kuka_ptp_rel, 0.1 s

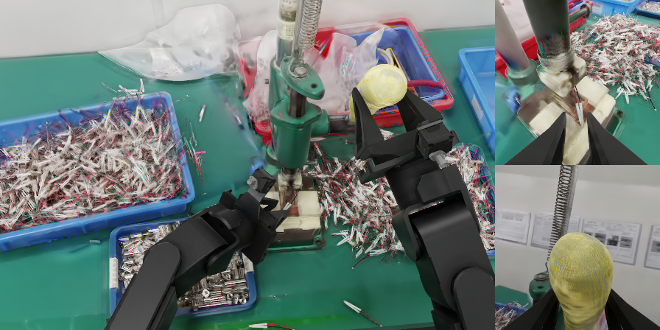R joints -18 6 9 -105 -2 4 11, 526 -131 349, 90 25 35, 21 -97 15, 42. L joints 32 -7 -34 62 20 -28 -23, 550 -34 64, 53 -71 -45, -80 -60 0, 22. Camera 114 58 803, 58 -6 -81, -10 -99 0

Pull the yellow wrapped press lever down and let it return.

R: PTP_REL {A1 -2.35, A2 -0.07, A3 -0.12, A4 0.13, A5 -1.45, A6 0.11, A7 5.93}
R: GRIP(19.6)
L: PTP_REL {A1 -0.03, A2 -0.01, A3 -0.01, A4 0.14, A5 0.02, A6 0.05, A7 -0.02}
L: GRIP(22.5)
